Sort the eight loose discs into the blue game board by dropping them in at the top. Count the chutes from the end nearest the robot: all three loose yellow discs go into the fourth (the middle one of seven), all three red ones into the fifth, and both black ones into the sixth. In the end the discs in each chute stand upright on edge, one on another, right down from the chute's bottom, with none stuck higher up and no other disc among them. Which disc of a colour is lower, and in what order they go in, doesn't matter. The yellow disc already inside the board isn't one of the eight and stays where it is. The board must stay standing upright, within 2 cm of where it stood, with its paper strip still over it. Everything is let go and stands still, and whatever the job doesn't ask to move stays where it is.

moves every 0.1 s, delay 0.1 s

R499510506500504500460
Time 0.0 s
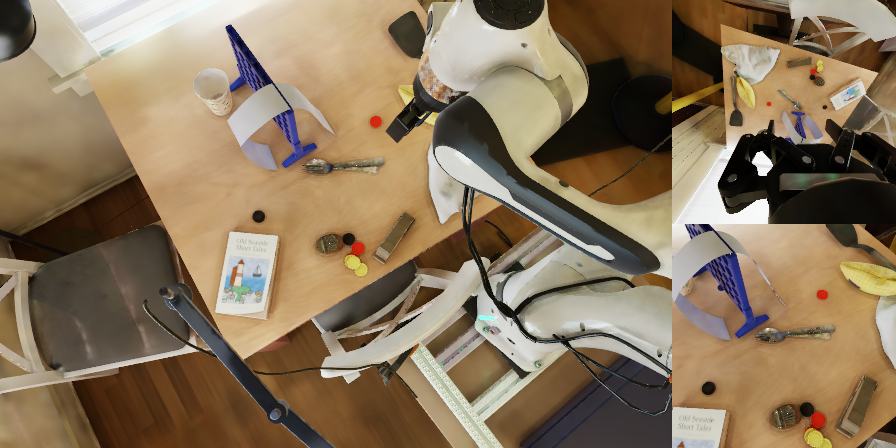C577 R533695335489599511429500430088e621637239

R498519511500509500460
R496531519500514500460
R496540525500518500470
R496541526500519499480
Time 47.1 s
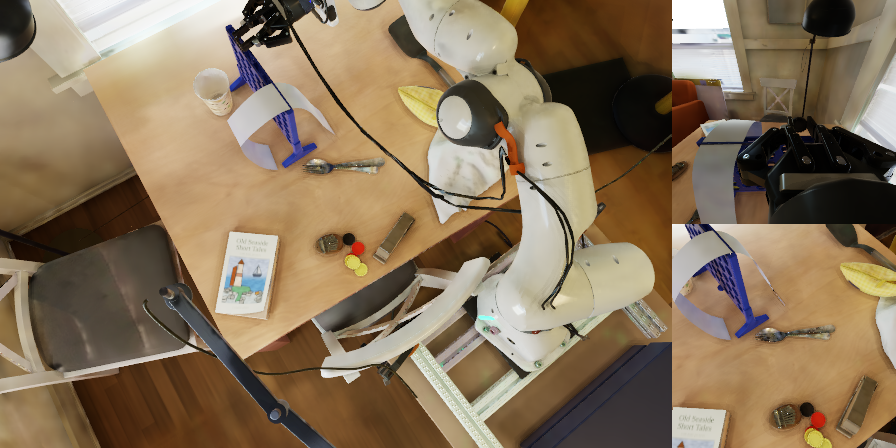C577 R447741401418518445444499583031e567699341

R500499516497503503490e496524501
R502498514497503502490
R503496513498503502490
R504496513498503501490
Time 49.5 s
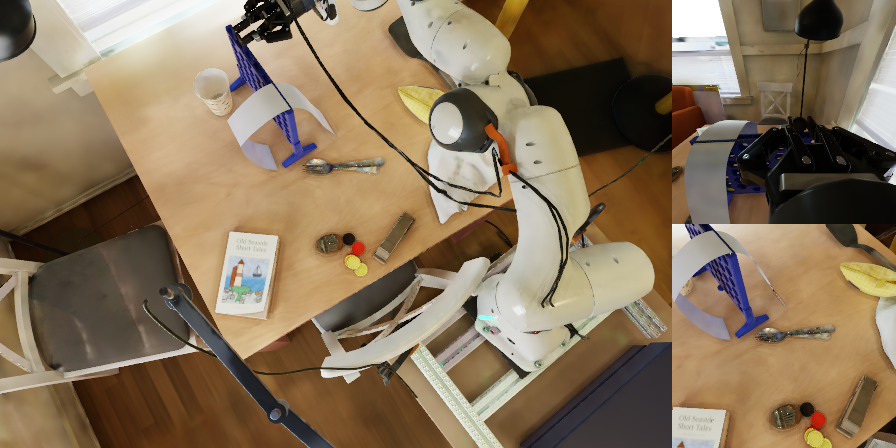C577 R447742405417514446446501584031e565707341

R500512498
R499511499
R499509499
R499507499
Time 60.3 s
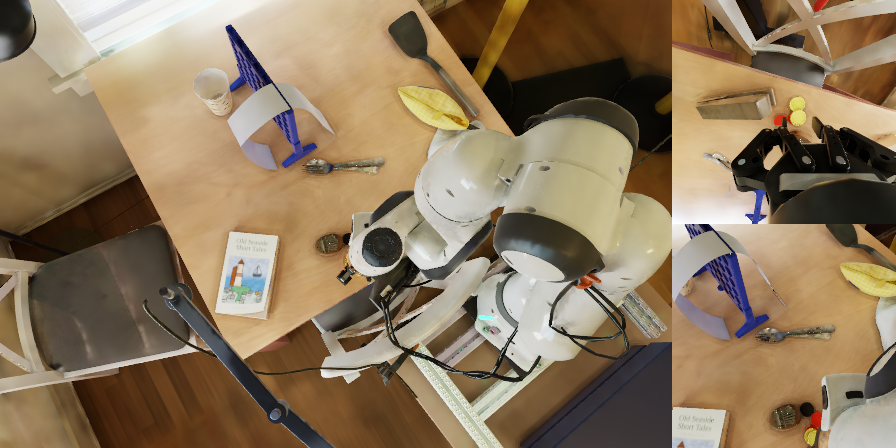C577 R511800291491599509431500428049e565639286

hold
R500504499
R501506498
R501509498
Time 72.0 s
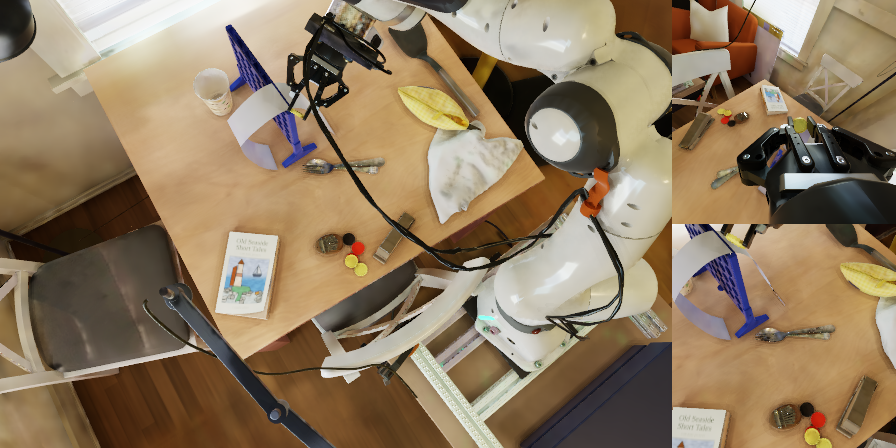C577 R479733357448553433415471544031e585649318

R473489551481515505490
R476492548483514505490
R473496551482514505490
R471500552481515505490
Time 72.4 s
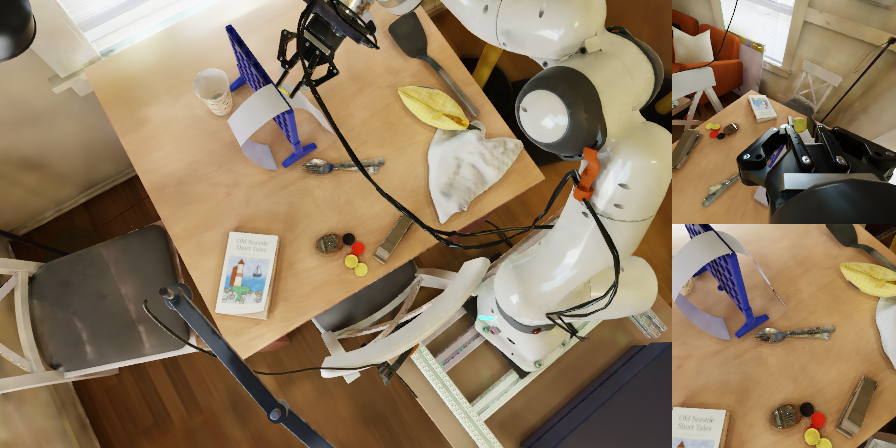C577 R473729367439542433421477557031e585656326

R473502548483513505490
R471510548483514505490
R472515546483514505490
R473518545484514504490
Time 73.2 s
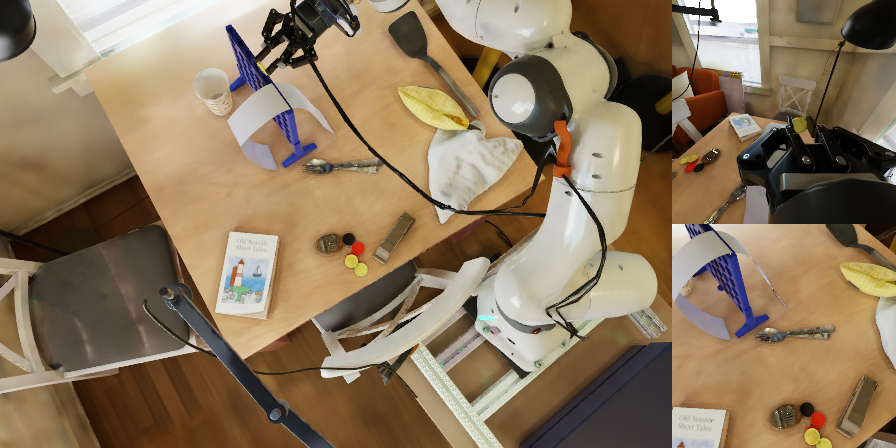C577 R461732381426523437434493575031e581673337

R487519527493510502490
R489518526494509502490
R490517525494509502490
R491517525495509502490
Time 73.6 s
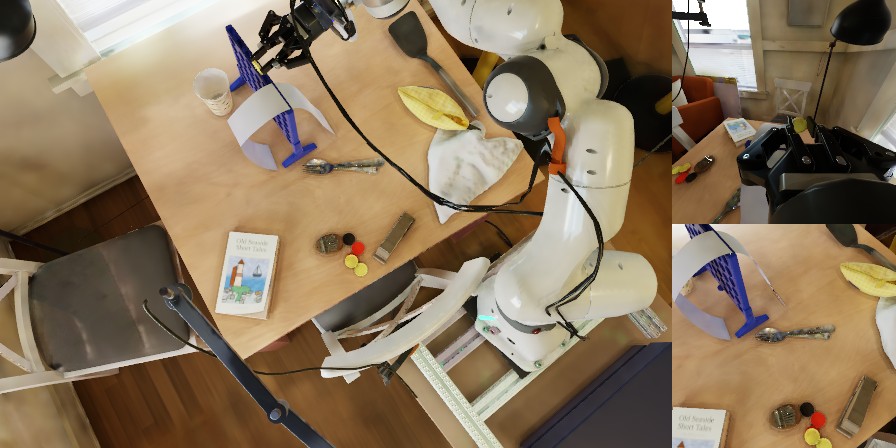C577 R458735383423519439437496578031e580677338

R491517524495509502490
R492516524495509502490
R493514522496508501490
R495512521497507501490
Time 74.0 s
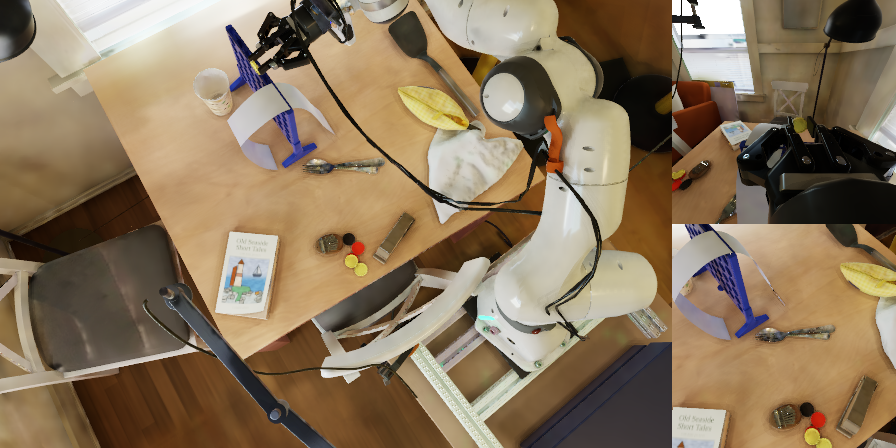C577 R457737385421516440439499580031e580679339

R496510521498506501490
R496509520499506501490
R496509520499506501490
R497510519499506501490
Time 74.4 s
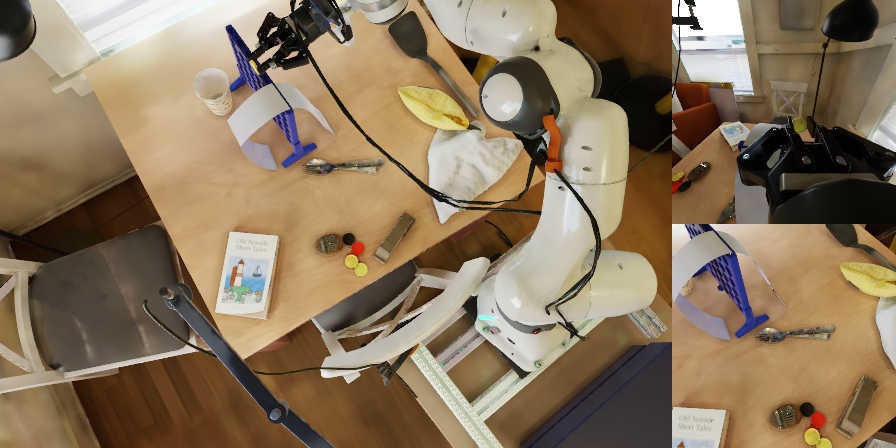C577 R456738386421516441440500580031e579680340

R498510516499505501490
R499507511499503501490
R499504506
R499500502
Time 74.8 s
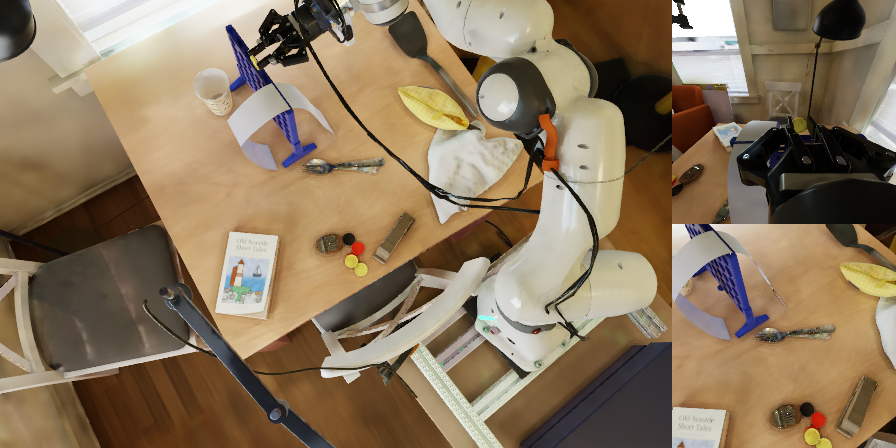C577 R456740390418514444444501583031e579682341

hold
R500498499
R501499498
R502500498
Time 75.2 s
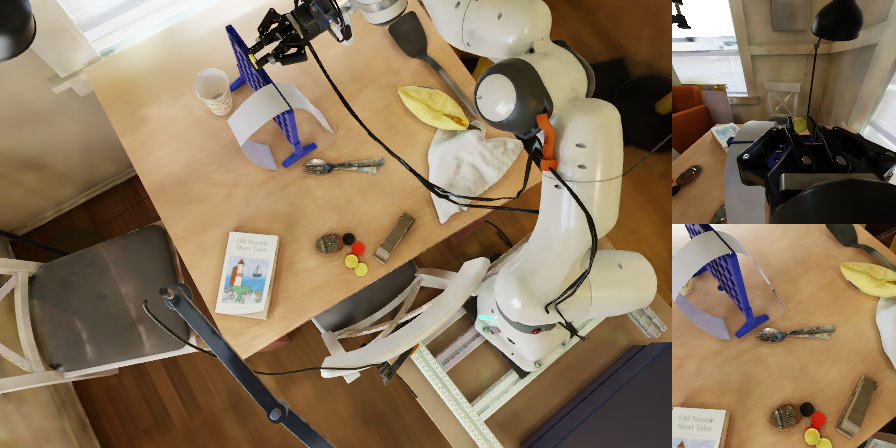C577 R455740390418514445444500583031e579683341

R502500498
R502500499
R503502498
R503505498
R503507498
R503508497
R502509496
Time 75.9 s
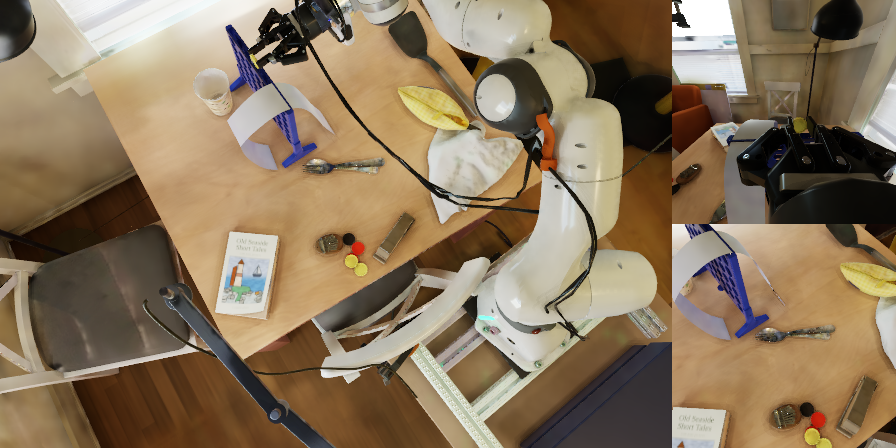C577 R456741391418515445444500583031e579683341

R501510496
R501511495
R501511496
R501509496
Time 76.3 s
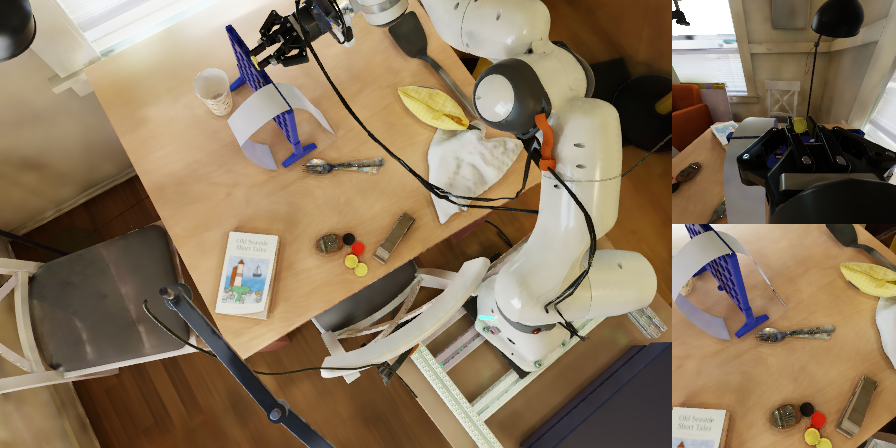C577 R456743391418515445444500583031e579684341

R501507497
R500505497
R500503497
R500503497
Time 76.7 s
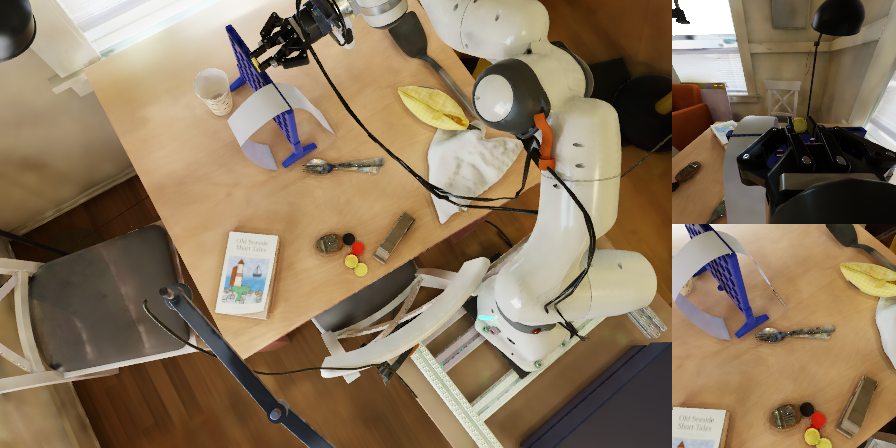C577 R456744390418514445444500583031e578684341

R500503497
R501503497
R501503498
R501502498
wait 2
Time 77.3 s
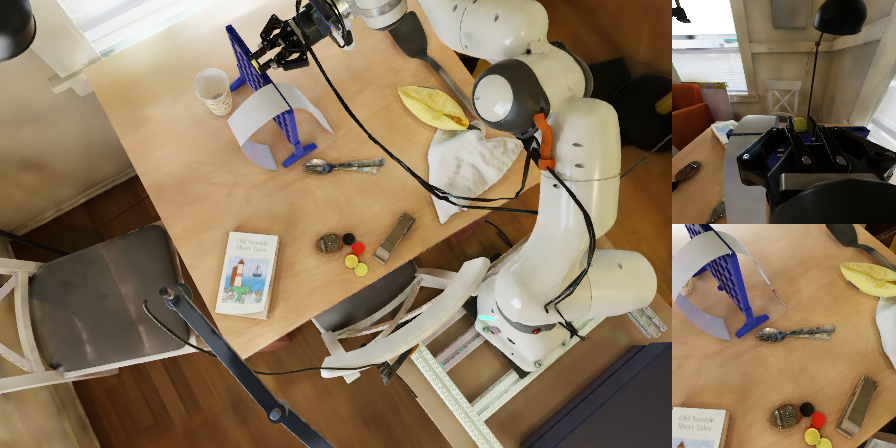C577 R456745390418514445444500583031e578684341

hold
hold
R501499500500500500514
R501499500500500500514
R501499500500500500514
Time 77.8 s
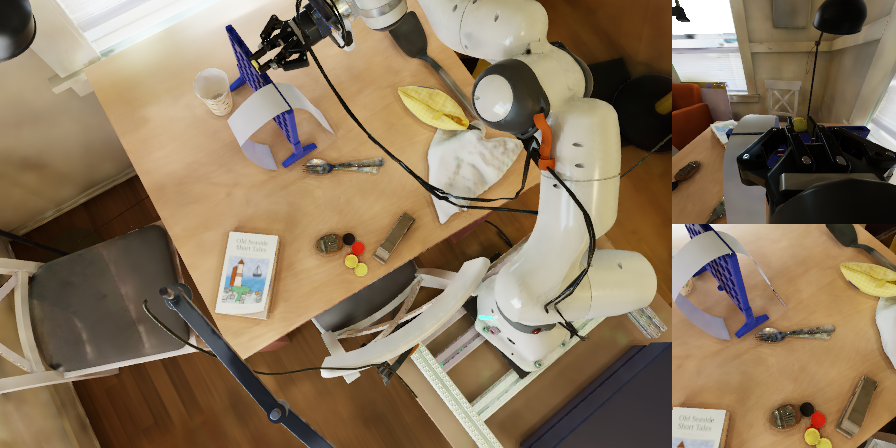C577 R456745390418514445444500583034e578684341

R501499500500500500507
hold
hold
hold
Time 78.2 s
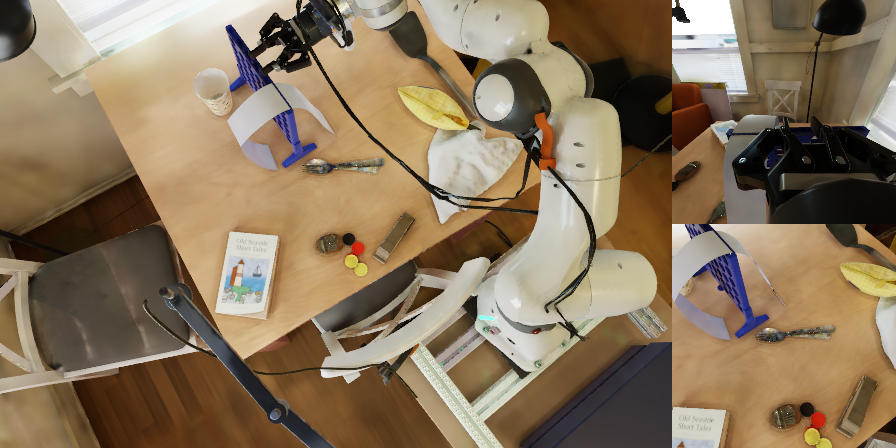C577 R456745390418514445444500583045e579684341

hold
hold
hold
hold
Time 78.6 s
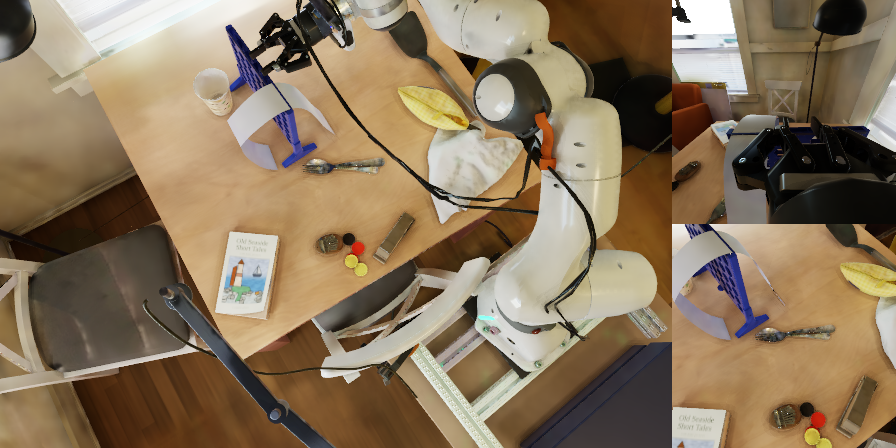C577 R456745390418514445444500583045e579684341

R504489494503499497500
R508479487506498494500
R514474476510497491500
R520471466512497488500
R525473459513497486500
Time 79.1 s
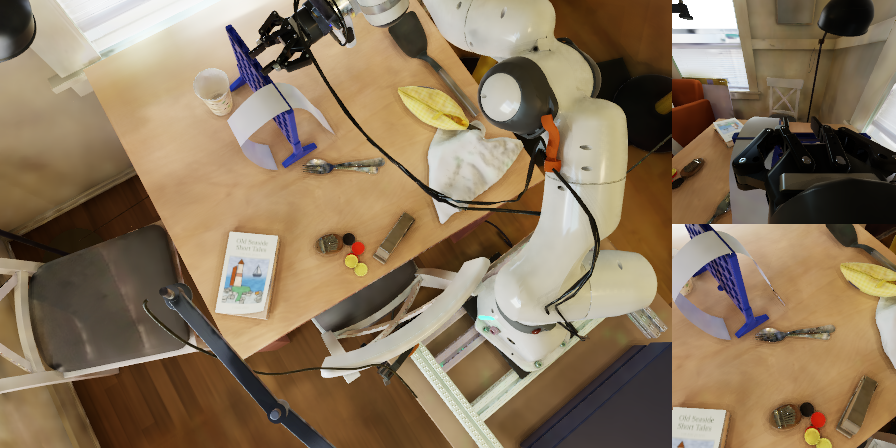C577 R457741387420520444442498582045e580678339

R523481465510498488500
R526490462511498488500
R528496460511499488500
R531499456512498487500
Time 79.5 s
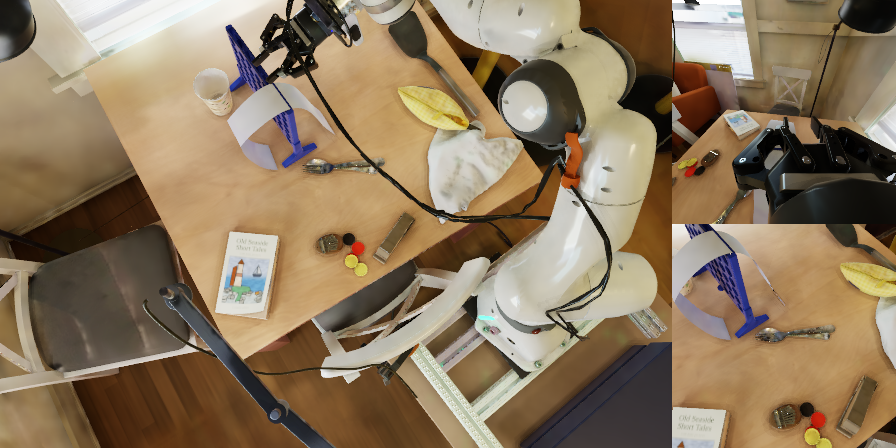C577 R462734377424534444439495579045e582662330

R526499464510499489500
R526499463511499489500
R527501461511498489500
R529503457512498488500
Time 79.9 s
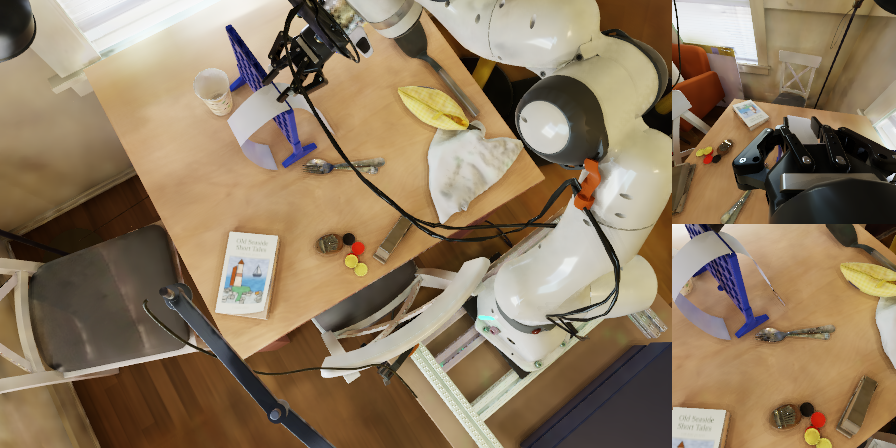C577 R467735366430547446437494577045e583651319

R524502466510498491500
R525503465511498490500
R525505464512498490500
R526507460513498489500
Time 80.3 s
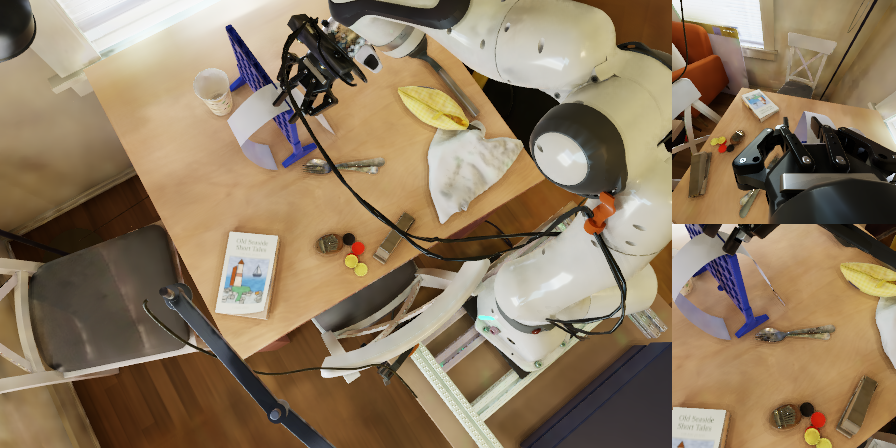C577 R473737355437559449434494575045e584642308

R521505467511499491500
R521506466511498491500
R522507465512498490500
R523510462513498489500
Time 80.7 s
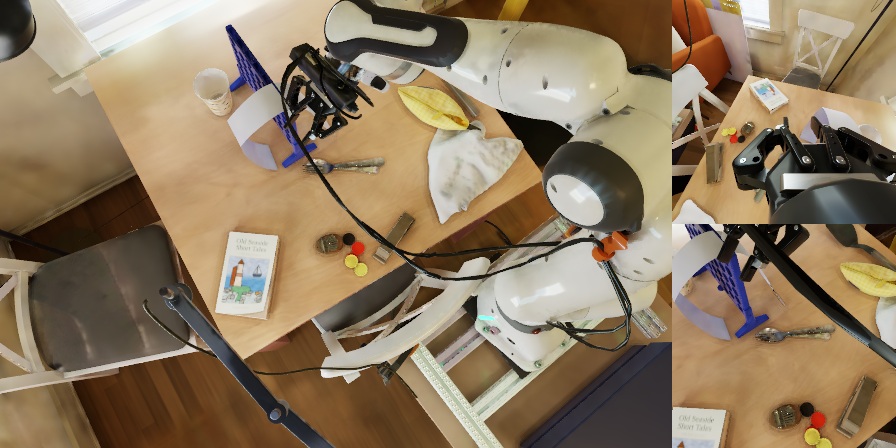C577 R479740345444569454431493572045e584636296

R518507470511498491500
R519508469511498491500
R519509468512499490500
R521513465512499489500
